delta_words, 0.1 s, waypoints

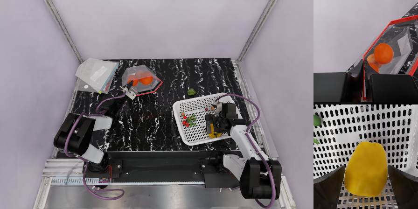R 316 901 372, -6 89 46, 99 1 11, 85. L -142 733 573, 54 -15 83, 73 59 -36, 1. Camera 948, -1 86 51, 100 1 0

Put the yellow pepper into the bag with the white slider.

R right 2 down 7 away 8 tipaway 1 cw 1 tipright 1 open 1 L right 0 cw 1 close 1
